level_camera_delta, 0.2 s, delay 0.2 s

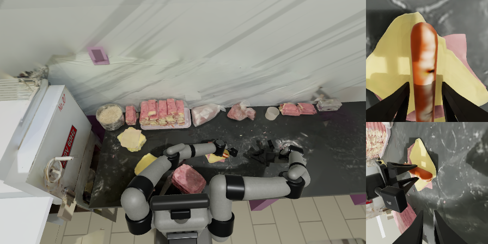R 388 1074 494, -74 56 36, 51 83 -24, 12. L 206 1156 558, 3 99 10, -41 10 -90, 37. Camera 1180, -1 82 57, 100 1 0

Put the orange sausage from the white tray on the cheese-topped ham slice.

R500500500500500500499 L499474497500500500501
